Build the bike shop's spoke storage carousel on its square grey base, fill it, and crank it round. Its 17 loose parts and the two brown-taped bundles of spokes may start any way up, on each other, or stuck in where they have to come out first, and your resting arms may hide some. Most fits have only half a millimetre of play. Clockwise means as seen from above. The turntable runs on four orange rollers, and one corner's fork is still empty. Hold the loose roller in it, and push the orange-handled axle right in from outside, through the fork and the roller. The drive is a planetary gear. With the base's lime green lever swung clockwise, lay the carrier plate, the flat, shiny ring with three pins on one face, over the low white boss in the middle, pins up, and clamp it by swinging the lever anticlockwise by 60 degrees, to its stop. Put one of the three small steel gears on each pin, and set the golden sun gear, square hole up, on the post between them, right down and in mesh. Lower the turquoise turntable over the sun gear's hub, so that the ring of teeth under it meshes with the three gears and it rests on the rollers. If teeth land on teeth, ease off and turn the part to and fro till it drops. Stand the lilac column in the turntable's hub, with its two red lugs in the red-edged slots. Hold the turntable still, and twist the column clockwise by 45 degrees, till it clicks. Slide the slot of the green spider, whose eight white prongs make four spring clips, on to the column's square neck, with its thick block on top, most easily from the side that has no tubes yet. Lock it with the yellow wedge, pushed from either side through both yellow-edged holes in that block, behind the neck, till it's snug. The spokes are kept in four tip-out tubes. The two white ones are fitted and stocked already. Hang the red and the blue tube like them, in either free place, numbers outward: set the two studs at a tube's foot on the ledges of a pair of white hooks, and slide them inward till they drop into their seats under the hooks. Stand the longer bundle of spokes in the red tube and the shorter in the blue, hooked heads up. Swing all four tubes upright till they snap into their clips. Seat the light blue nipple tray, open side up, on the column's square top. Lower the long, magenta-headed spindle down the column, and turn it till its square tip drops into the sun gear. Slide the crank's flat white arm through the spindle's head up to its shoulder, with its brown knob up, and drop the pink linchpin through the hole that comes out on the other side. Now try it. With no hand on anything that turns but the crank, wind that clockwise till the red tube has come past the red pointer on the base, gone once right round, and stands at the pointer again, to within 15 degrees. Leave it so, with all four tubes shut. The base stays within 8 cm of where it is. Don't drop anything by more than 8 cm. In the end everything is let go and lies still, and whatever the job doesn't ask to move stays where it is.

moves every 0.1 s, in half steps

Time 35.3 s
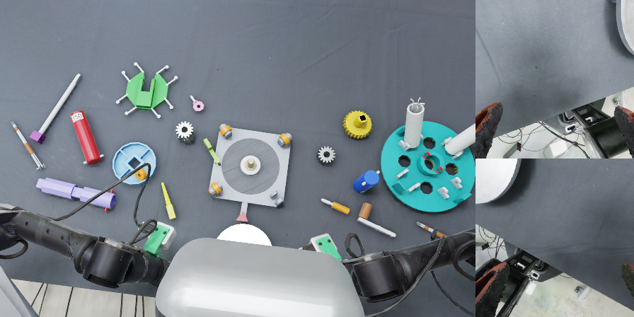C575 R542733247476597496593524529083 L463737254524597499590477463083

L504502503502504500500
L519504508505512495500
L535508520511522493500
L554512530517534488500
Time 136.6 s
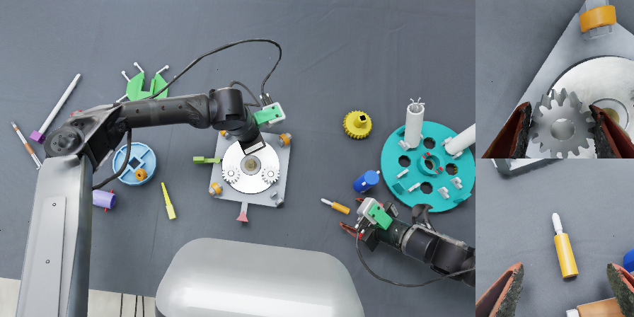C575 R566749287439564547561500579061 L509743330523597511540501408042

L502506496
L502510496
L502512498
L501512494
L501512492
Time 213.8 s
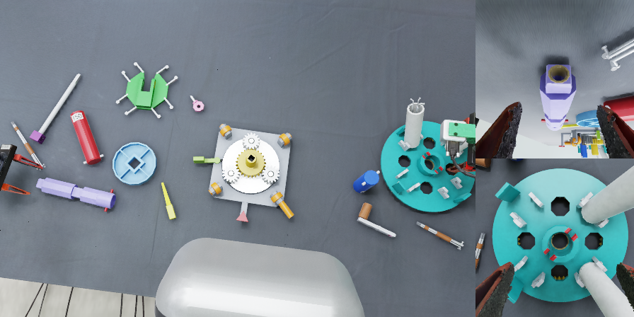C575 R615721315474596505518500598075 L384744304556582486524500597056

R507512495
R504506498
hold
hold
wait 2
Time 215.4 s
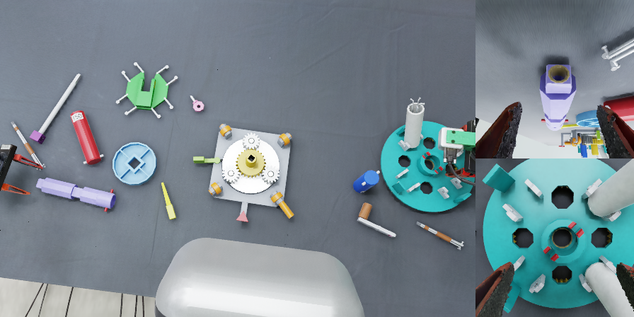C575 R617728314474596506519499598075 L384744304556582486524500597056

R494524503
R494522503
R494520503
R492518503
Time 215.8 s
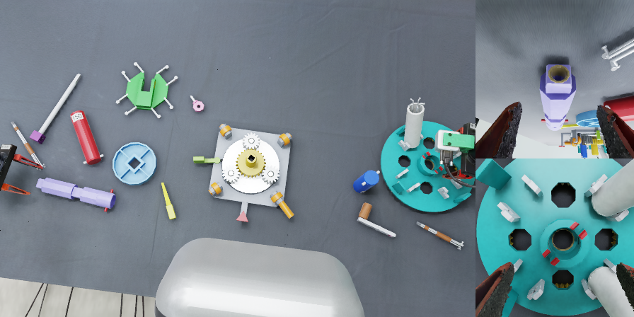C575 R617732314474596506519499598075 L384744304556582486524500597056

R492514503
R494512503
R495512505
R495512505
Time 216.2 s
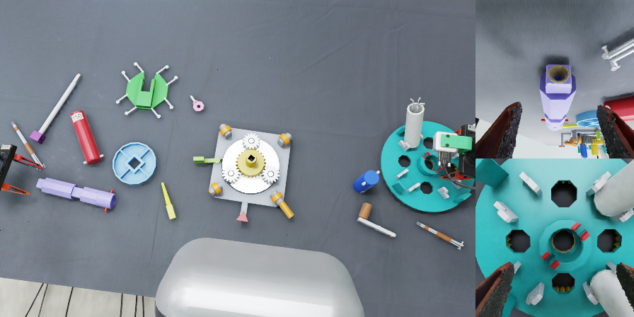C575 R617734314474596505519499598075 L384744304556582486524500597056

R492512503
R492512503
R494510503
R494510503
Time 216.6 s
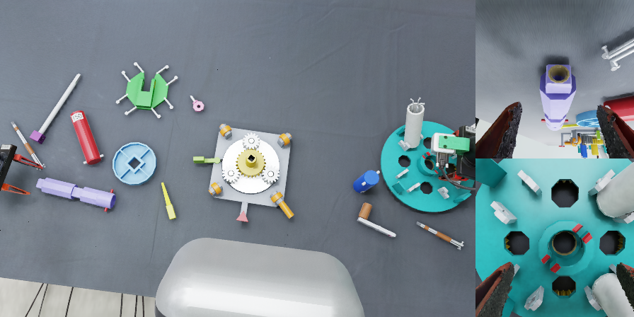C575 R617736314474596505519500598075 L384744304556582486524500597056

R495510505
R495510505
R495510505
R492510503
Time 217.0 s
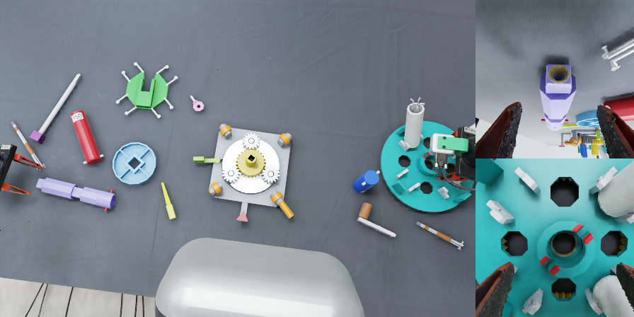C575 R617738314474596505519499598075 L384744304556582486524500597056

R492510503
R494510503
R494508503
R494506503
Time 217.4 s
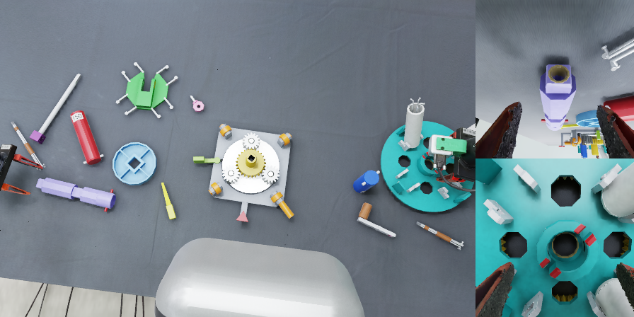C575 R617739314474596505519500598075 L384744304556582486524500597056

R495502505
R495502505
R493500505
R492500503
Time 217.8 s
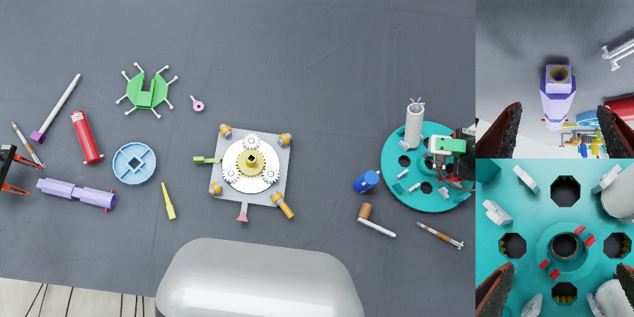C575 R617739314474596505519500598075 L384744304556582486524500597056

R494500503
hold
hold
hold
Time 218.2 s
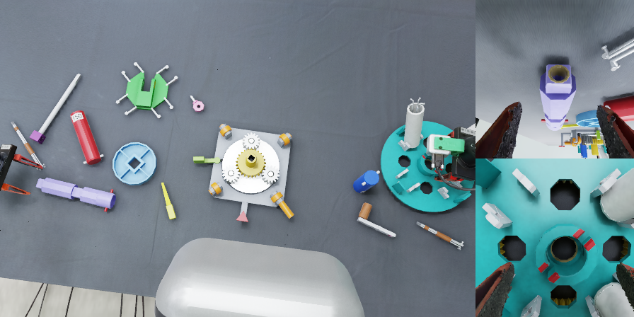C575 R616739315474596505518500598075 L384744304556582486524500597056

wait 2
R500508502500498500500
R498514502
R496520502
R494520501
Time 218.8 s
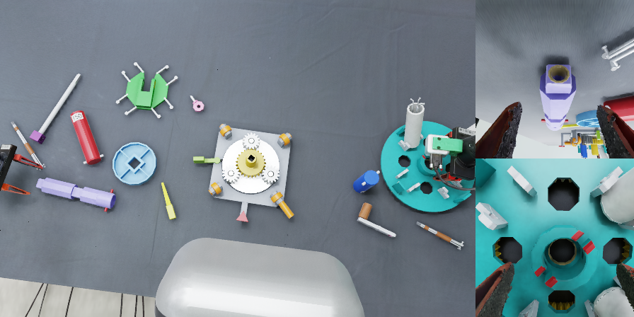C575 R616741315474596505518499598075 L384744304556582486524500597056

R496518500498498498500
R496516500
R496514500
R496512498
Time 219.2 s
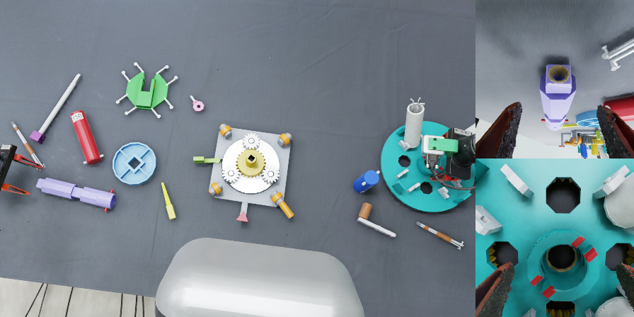C575 R616744316475597504517500599075 L384744304556582486524500597056

R498510498
R498510500
R498510500
R496512500
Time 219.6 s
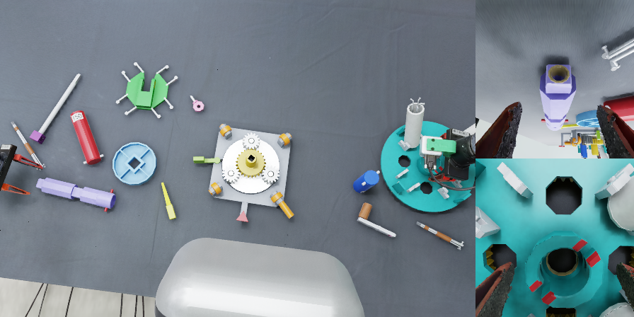C575 R615745316475597504517500599075 L384744304556582486524500597056

R496510498
R498510498
R498510500
R498510500
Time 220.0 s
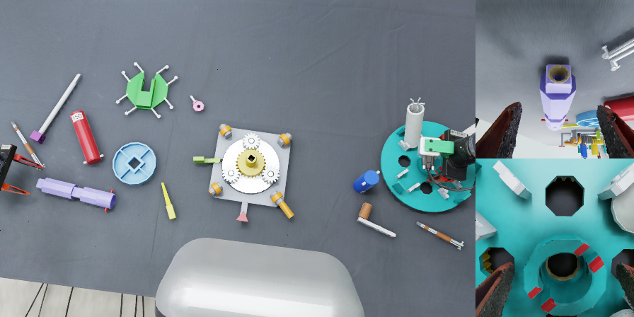C575 R615747316475597504517500599075 L384744304556582486524500597056

R496510500
R496510498
R498510498
R498508498
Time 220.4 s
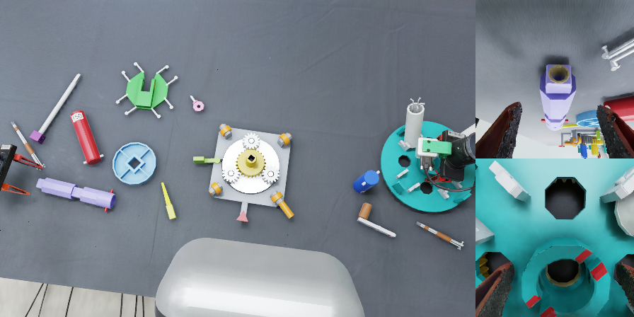C575 R615748316475597504517500599075 L384744304556582486524500597056

R500504500
hold
hold
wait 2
R500502498500498500465
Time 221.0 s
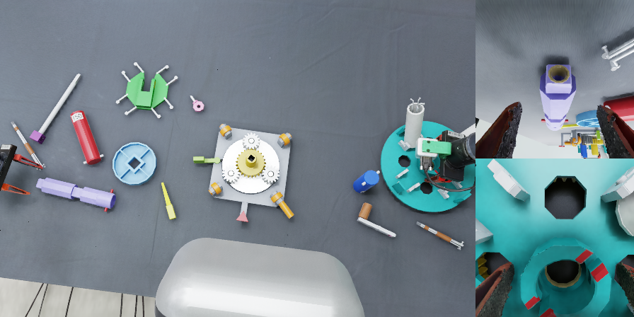C575 R615749316475597504517500599075 L384744304556582486524500597056

R500502500500500500465
R498500500500500500478
R500500500500500500486
R500500500500500500486
R500500502500500500486
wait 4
R500454500
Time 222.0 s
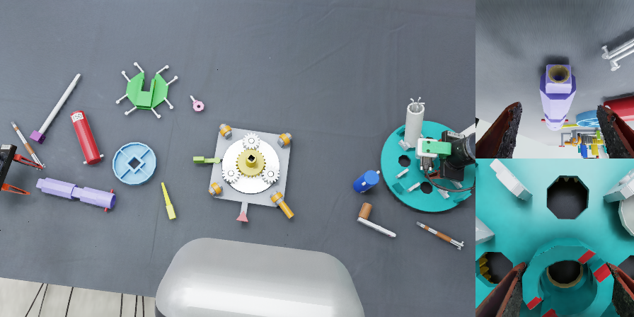C575 R615749316475597504517501599055 L384744304556582486524500597056

R498406500
R498370502
R509346521510502503490
R509372525512502501490
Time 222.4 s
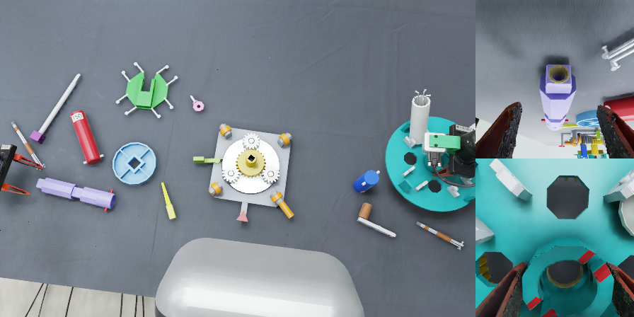C575 R613732314475597501515503599055 L384744304556582486524500597056

R498404514508502501490
R483440508
R475454507
R473458509506498503490
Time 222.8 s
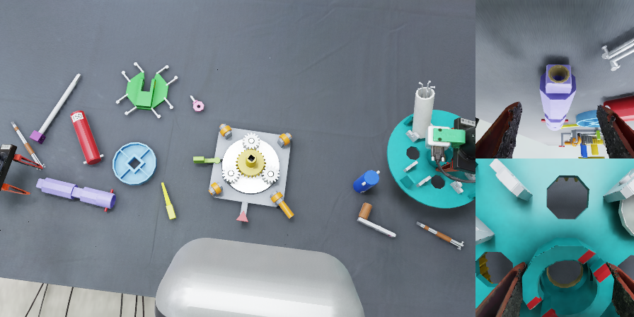C575 R610726314476597501516503599055 L384744304556582486524500597056

R469464510506498501490
R467468510
R469472512
R465472512
